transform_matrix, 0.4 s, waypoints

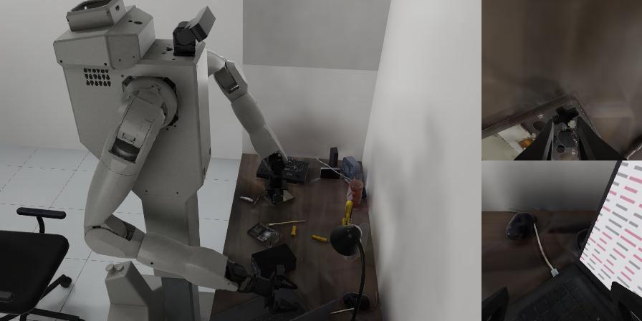R 452 -246 115, 94 -1 -35, -1 -100 0, 89. L 369 367 21, -1 1 -100, -99 -16 1, 20. Base. Camera 376 -1240 1334, -8 82 -56, 100 10 0
right matrix: 0.349 -0.009 0.937 0.452 -0.005 -1.000 -0.008 -0.246 0.937 -0.002 -0.349 0.115; gripper: 0.089
left matrix: 0.157 -0.988 -0.011 0.369 -0.988 -0.157 0.013 0.367 -0.015 0.008 -1.000 0.021; gripper: 0.020
base: 0.000 0.000 0.000

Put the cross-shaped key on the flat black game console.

right matrix: 0.350 -0.009 0.937 0.452 -0.005 -1.000 -0.008 -0.246 0.937 -0.002 -0.350 0.115
left matrix: 0.152 -0.988 -0.011 0.369 -0.988 -0.152 0.013 0.367 -0.015 0.009 -1.000 0.018; gripper: 0.017
